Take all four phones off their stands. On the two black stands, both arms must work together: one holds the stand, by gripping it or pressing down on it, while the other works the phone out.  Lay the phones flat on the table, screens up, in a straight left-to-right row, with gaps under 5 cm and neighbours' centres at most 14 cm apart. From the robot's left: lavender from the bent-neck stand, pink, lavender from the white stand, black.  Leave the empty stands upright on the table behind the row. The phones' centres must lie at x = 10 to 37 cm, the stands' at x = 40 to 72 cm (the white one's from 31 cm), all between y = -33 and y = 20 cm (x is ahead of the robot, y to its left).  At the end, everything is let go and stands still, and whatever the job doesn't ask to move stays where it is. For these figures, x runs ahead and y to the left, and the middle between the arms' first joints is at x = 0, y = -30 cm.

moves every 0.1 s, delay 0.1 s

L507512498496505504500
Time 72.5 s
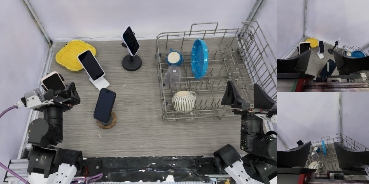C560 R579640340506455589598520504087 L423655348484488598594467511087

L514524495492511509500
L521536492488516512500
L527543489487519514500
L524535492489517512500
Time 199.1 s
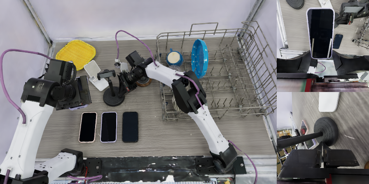C560 R466729378425564482545569556000 L435676341500589546598492517076

R510471502 L481529494500510502490
R512465503 L482530494500510501490
R515456500504500500500 L482530494500510501490
R518446498506500501500 L482530494501510500490
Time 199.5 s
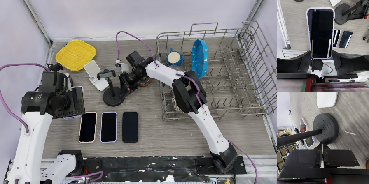C560 R469728377428566480548569554000 L427687336499591542599495514076

R519440496507500501500 L482529495502511500490
R521440487507501500500 L481530495503511499490
R523447480507501498500 L480530497505511499490
R525455474506501496500 L480529498506510499490
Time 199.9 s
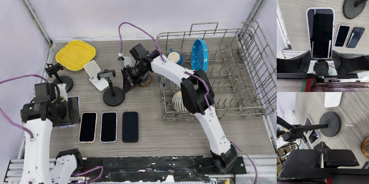C560 R474715376427567484548566558000 L419699331499592539599496511076

R525458472507501495500 L480528499508510500490
R525460471508502495500 L480528501509511501490
R525462470508502495500 L480528502511511502490
R526463469509502495500 L484527504510510502490
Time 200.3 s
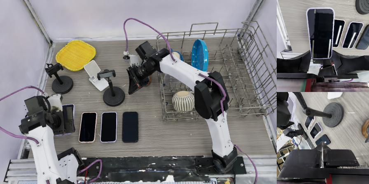C560 R482704369431571489553560560000 L412710326498591541599497511076

R526464470510501496500 L487526506511510503490
R528467469510501495500 L489523508511509503490
R530468472511501495500 L493521509510508502490
R532468475511501495500 L495518510509507501490
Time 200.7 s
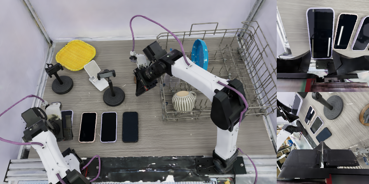C560 R491694362433574498556553564000 L407720324497590544600500508076

R533469476511501495500 L497516511509507501490
R534470477511501494500 L499510511510506502490
R535471477511501494500 L500506511512505504490
R536472478511501493500 L500501512513504505490
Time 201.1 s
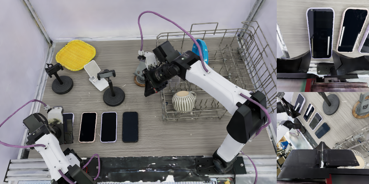C560 R501685356436576507559543568000 L406727323496589546600502505076

R536473477511502493500 L501501512514504505490
R534475477510502492500 L501500511513504505490
R531479477509502492500 L502501510511504504490
R523486482507501494500 L503500509509504502490
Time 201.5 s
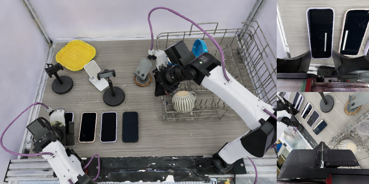C560 R511675351440578518562532571000 L405729324489583554599510505076

R518490484506500494500 L503499510506504499490
R515492486505500495500 L502498509503503496490
R513492486505500496500 L503499509501503494490
R511492486504500497500 L503499509500503494490
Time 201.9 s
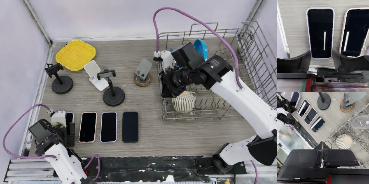C560 R516671348443579523565525572000 L405730324488583555599511505076

R510492488504500498500 L502496510501503495490
R509494489504500498500 L501494510502503496490
R507496491503500498500 L500494509502502496490
R504497493 L501497508499502493490
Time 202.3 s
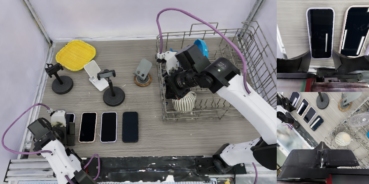C560 R519669345445579527565521573000 L405732324492585552600507504076

R502499495 L501499508495502490490
R501499496 L502499508498503493490
R500499496 L503498507503503497490
R500499496 L503497506506502500490
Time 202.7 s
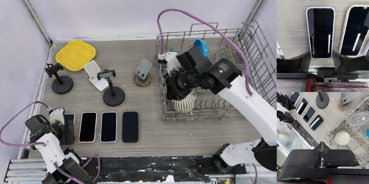C560 R520669345445579527566520573000 L405733325498588547600501504076

R500498496 L504498504505502499490
R500499497 L505499504503502498490
L504499504502502497490
L505499504502502497490
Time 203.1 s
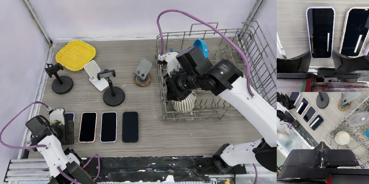C560 R520668344445579528565520573000 L405732325495587549600504504076

L504499503502502497490
L504499503502502497490
L503498503502501498490
L501498502
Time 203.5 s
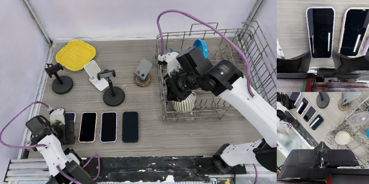C560 R520668343445579527565520573000 L406732326498587550600501502076

L500499501
hold
hold
hold
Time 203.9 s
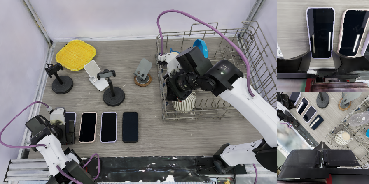C560 R520668343445579527565520573000 L406732326499586551600500502076

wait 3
L499499501500500501514
L499499501500500501512
L499499501500500501511
hold
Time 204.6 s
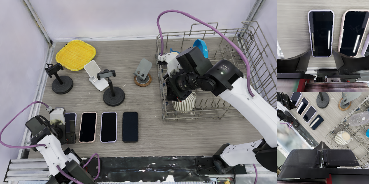C560 R520668343445579527565520574000 L406732326498586552600501502085

L500500498
L501500498
L501500498
L501491498
L501482498
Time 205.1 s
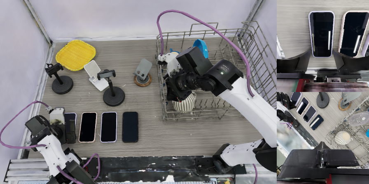C560 R520668343445579527565520574000 L405731327498585552600501502086

L501470498
L501464497
L508462498498504502500
L514463499497508504500
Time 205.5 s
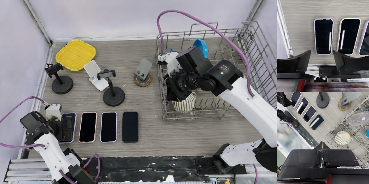C560 R520668343445579527565520574000 L404721328495584554600504502086

L520468502498513509500
L521474503499514512500
L521478504501514514500
L519479506503512516500
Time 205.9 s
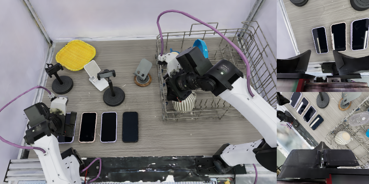C560 R520668343445579527565520574000 L411710332498581558598514483086

L519475511504512517500
L520471515506511517500
L523466521507510517500
L525463525508508518500
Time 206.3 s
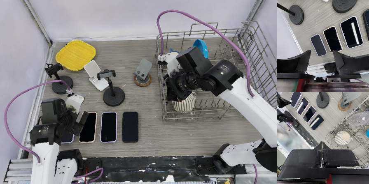C560 R520668343445579527565520574000 L422702337502578563588529462086

L529463530509507519500
L531463534511506519500
L528465534513504518500
L524466533514503516500
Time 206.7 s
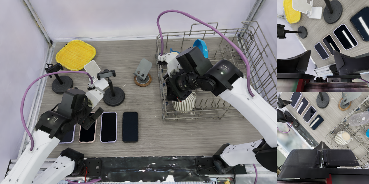C560 R520668343445579527565520574000 L435692344503575566571544446086

L519470528514501513500
L520471528514503513500
L523470528515507514500
L520473525513506512500
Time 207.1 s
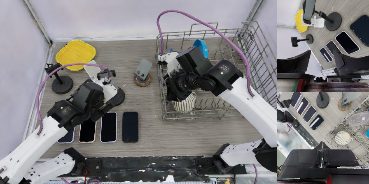C560 R520668343445579527565520573000 L444686351500570571560556444086

L522473527514509514500
L523472528514510515500
L519475524513508513500
L519475526513508513500
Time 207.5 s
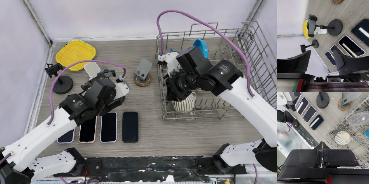C560 R520668343445579527565520573000 L453682358501566575545567441086

L516478526513508512500
L516480526512508513500
L513482522511506510500
L509485520510504508500
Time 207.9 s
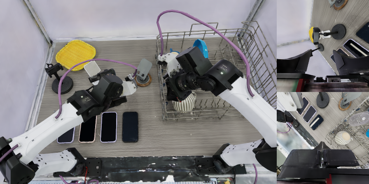C560 R520668343445579527565520573000 L458679364502562579531574441086

L506488518509502506500
L504491518508501505500
L502493517507500505500
L500495516507500504500
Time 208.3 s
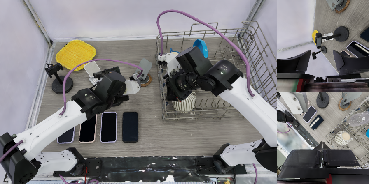C560 R520668343445579527565520573000 L461678368504559581524578442086

L500496515506500504500
L499498515506499504500
L499501513504499504500
L498502509503499504500
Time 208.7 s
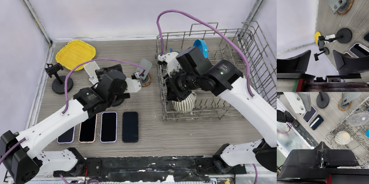C560 R520668343445579527565520574000 L462677371505556583521580444086

L497501506503498503500
L496501505503498502500
L496501504502498502500
L496502504502497502500
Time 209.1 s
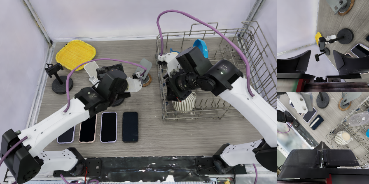C560 R520668343445579527565520574000 L463677372505555583520581445086

L495503503501497502500
L495504502501497502500
L495503501
L497501500
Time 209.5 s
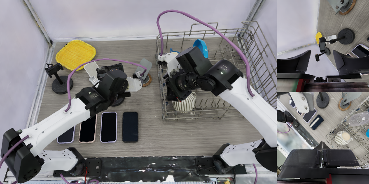C560 R520668343445579527565520574000 L462677373503554584519582446086

hold
hold
hold
hold
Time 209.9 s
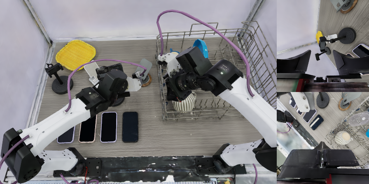C560 R520668343445579527565520574000 L461677373501554584519583447086

hold
L500504508498499501470
L499508516497498502470
L499507517497498502479
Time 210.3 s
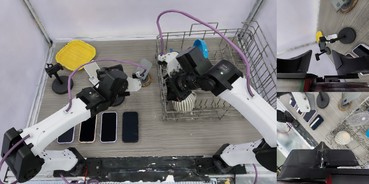C560 R520668343445579527565520573000 L461679374500555584519582446067

L501503517498499501500
L505494515500500499500
L507492515501500498500
L507492512
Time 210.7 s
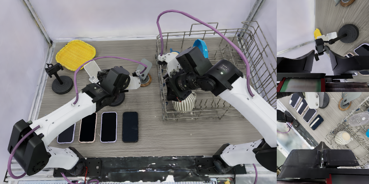C560 R520668343445579527565520573000 L459684378494559581517580443056

L507494510500501498500
L506493510500500497500
L506493512
L505495511500500498500
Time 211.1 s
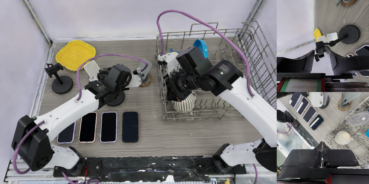C560 R520668343445579527565520573000 L459685380492559580517580442056

L505496510
L506494508
L506491506501501497500
L507489505501501496500
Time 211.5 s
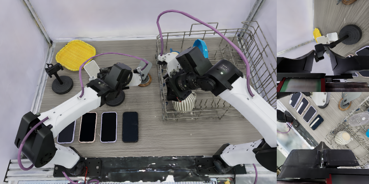C560 R520668343445579527565520573000 L459687382490560579517579441056

L507489505501502496500
L506490504501502497500
L505492503500502497500
L505492502500501497500
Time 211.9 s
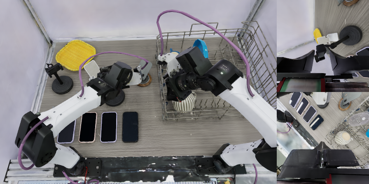C560 R520668343445579527565520573000 L459686383491560580517580442056

L504495501
hold
L499504498
L499505498
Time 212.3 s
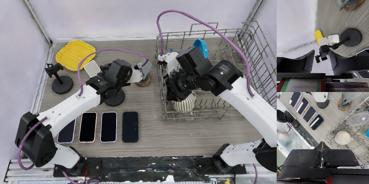C560 R520668343445579527565520573000 L461683384493559580519580443056

L499503499
L499502499
hold
hold
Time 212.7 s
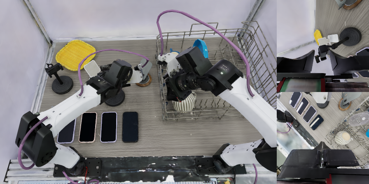C560 R520668343445579527565520573000 L461684383493560579518579442056

hold
L499500500501500500460
L500500500501500500460
L500500500501500500460
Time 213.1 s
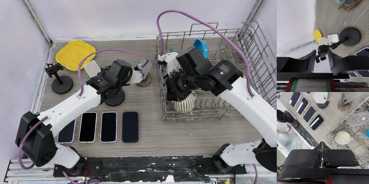C560 R520668343445579527565520573000 L461684383493561579518579441040

L499499501501499500464
L499499501501499500464
L499499500501500500464
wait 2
L499497500
L499496500
L499489500
L499483500
L499475500
L500467500
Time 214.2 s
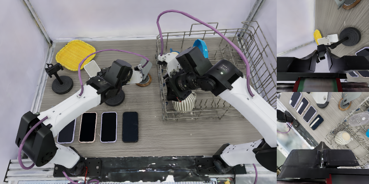C560 R520668343445579527565520573000 L460684383493561579517579441036

L503458505
L506452510503499498490
L511449519503499498490
L514448525
